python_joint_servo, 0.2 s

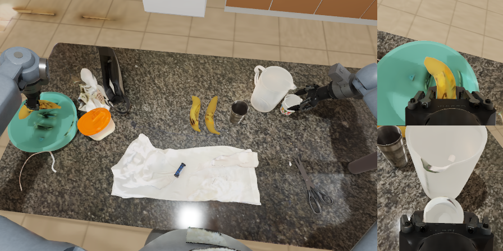R joints -141 -47 75 46 67 0 -61, 639 -345 79, 19 46 -87, 93 -36 1, 73. L joints 146 18 -112 -76 -157 -20 -84, 479 652 142, 5 44 -89, 97 20 15, 36. Camera 122 31 886, 41 4 -91, 11 -99 0
right.servo_j([-2.469, -0.827, 1.313, 0.810, 1.177, 0.000, -1.070])
right.gripper.move(0.073)
left.servo_j([2.549, 0.311, -1.957, -1.322, -2.744, -0.354, -1.463])
left.gripper.move(0.036)

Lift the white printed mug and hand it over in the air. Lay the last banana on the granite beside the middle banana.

right.servo_j([-2.335, -0.714, 1.289, 1.010, 1.151, -0.103, -1.015])
right.gripper.move(0.032)
left.servo_j([2.518, 0.276, -1.965, -1.509, -2.722, -0.319, -1.486])
left.gripper.move(0.034)
